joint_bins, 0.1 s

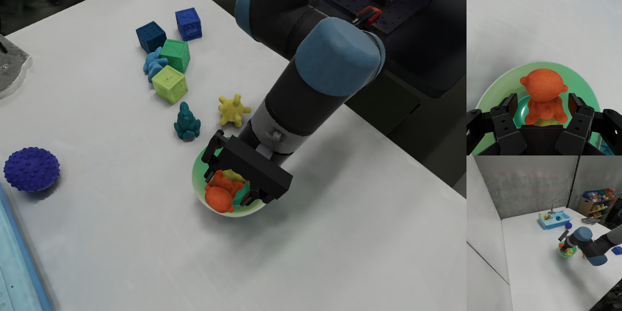R joints -175 -47 117 -185 -100 -18, 602 149 73, 42 -13 -90, 30 -91 28, 65. Camera 713 280 533, -31 -33 -89, -75 66 1

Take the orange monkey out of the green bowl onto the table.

128 128 128 128 128 128 195
